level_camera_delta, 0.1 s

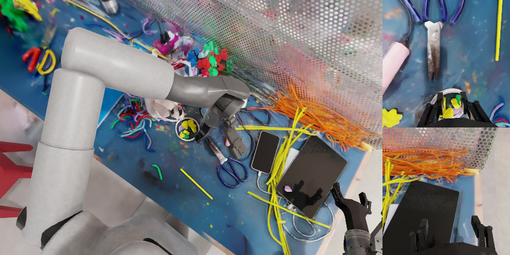R 478 728 -20, 31 55 77, 93 1 -38, 72. L 37 793 158, -19 96 -20, -71 -27 -64, 29. Camera 846, 0 97 24, 100 0 0

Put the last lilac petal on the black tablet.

L491523510500501503499
